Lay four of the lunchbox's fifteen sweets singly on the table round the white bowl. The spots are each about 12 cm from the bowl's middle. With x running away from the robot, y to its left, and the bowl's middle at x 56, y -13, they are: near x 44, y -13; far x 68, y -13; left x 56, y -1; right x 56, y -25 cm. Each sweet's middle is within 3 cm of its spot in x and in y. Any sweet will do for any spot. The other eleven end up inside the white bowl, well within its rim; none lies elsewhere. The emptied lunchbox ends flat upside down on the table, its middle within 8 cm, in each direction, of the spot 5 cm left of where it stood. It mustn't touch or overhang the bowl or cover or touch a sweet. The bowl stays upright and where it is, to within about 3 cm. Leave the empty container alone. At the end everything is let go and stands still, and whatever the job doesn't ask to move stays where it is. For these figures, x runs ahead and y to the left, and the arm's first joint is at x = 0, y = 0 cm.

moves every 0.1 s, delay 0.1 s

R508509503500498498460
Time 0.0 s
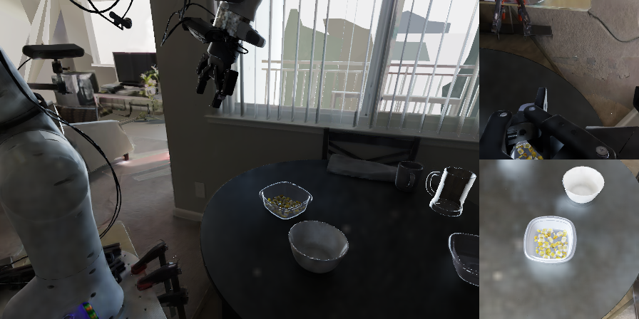C524 R477539427463593502446477581085e418463345

R517517506499496497460
R532534512499493494460
R542542516499491493460
R546546518498490492462
R546545517498489491471
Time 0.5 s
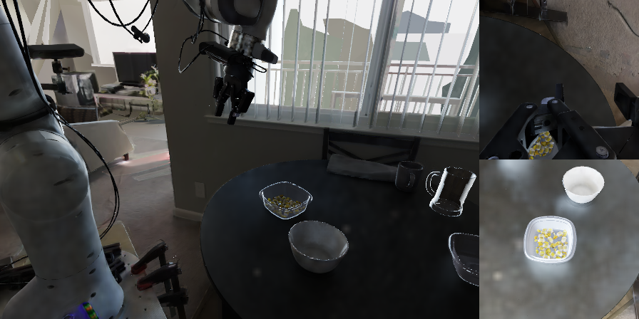C524 R494557432473596496433485573043e427465354

R545544517498489491481
R543545516499490491490
R544546517499490491500
R544546517498490491500
R543546516498490491500
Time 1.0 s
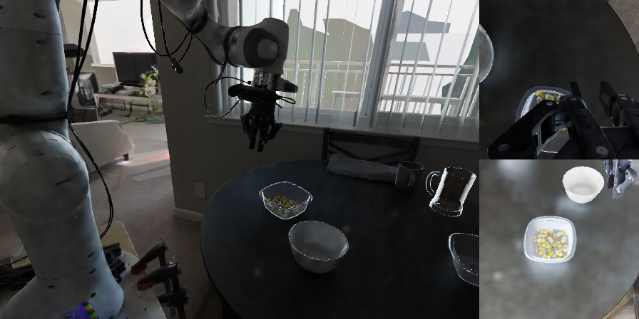C524 R517582441491599489419499558024e444471369

R544547516498489491500
R541549514499489491500
R540550515498489491500
R535549514498490491500
R531547512499491491500
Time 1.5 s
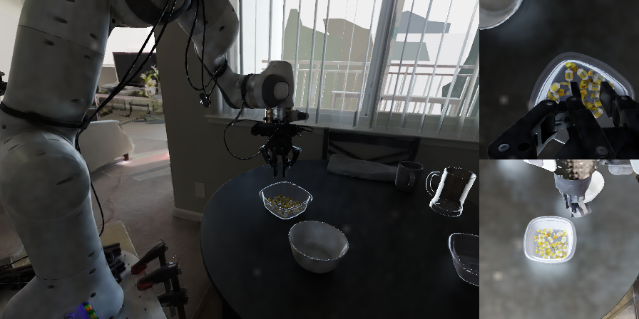C524 R537609448509599486410514540024e458483382

R519534507499493494500
R510522503499496496500
R504506502
hold
hold
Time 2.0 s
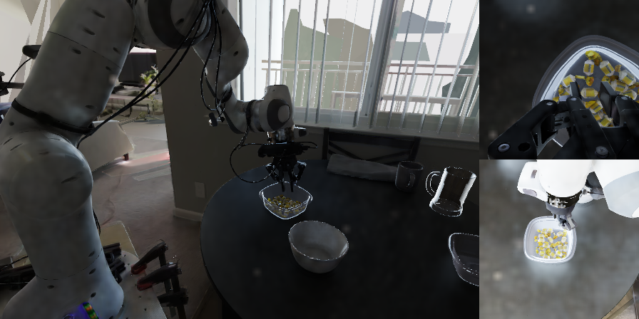C524 R542620450516598486408520534024e464491388

hold
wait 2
R501512500500503500500
R501524500500506500500
R502536502500506500500
R503537503500506499500
